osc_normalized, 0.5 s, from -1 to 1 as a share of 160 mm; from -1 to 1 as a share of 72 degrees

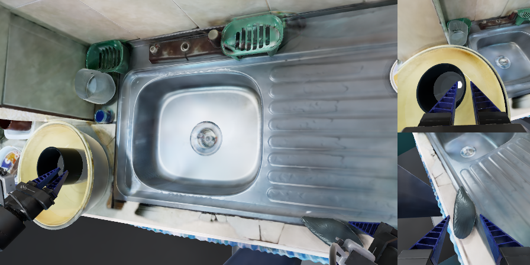R 142 -232 33, 20 61 -77, 89 -44 -13, 73. L 241 488 132, 71 -14 -69, -20 -98 -1, 32. Camera 306 -202 696, 8 42 -90, 4 -91 -42

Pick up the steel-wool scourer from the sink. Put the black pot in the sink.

[0.019, 0.045, -0.052, 0.008, 0.001, 0.009, -0.40, 0.010, -0.011, -0.073, 0.000, 0.000, 0.000, 0.38]
